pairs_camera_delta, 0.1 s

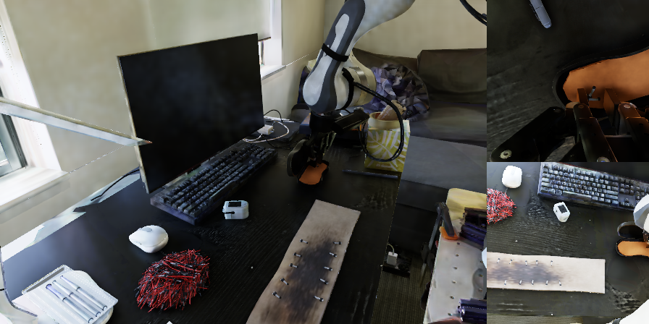R 225 -3 1042, -2 85 53, -72 35 -59, 23. Camera 497, -5 -90 -44

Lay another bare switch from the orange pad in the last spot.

position x=-1 y=+3 z=+5 rotation rx=-0.2 ry=+0.0 rz=+0.1 grip=+1
